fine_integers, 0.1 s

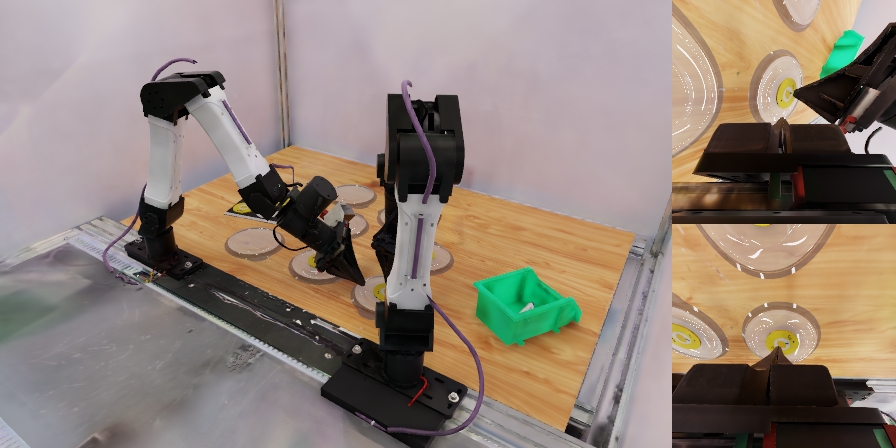R 200 -165 45, 18 4 -98, -2 -100 -4, 0. L 153 -121 47, 45 -63 -63, 18 -62 76, 0. Camera -532 -560 621, 71 51 -49, 59 -81 0
19970,-16472,4462,-30873,361,-2851,0,15293,-12083,4725,22418,4582,4474,0

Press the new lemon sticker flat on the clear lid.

19970,-16472,4462,-30872,362,-2851,28,15650,-11976,3692,22701,4380,4415,0
